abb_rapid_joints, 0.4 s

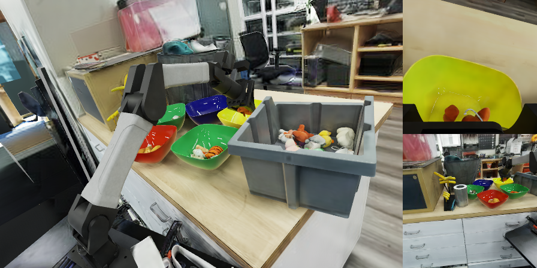R joints -9 143 129 -30 12 -4, 613 -130 85, 67 -30 -68, -24 -95 19, 45. Camera -103 -418 437, 71 52 -46, 48 -85 -22
MoveAbsJ [-8.6,143.4,128.8,-29.5,11.6,-3.9], vmax, fine, tool0;
g_MoveTo 44.9;

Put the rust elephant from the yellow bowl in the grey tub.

MoveAbsJ [-8.3,141.5,129.1,-28.2,12.2,-4.1], vmax, fine, tool0;
g_MoveTo 39.7;
